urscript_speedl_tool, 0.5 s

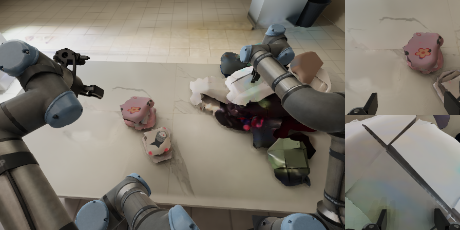R 484 714 846, 3 99 11, 27 -11 96, 65. L -318 478 468, 1 87 49, 100 2 -7, 88. Camera 905, -1 79 62, 100 1 0

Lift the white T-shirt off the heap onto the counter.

speedl(in_tool([0.000, 0.000, 0.009, 0.00, 0.00, 0.00]), a=5) # right
rq_move(64) # right
speedl(in_tool([0.000, 0.000, 0.000, 0.00, 0.00, 0.00]), a=5) # left
rq_move(0) # left
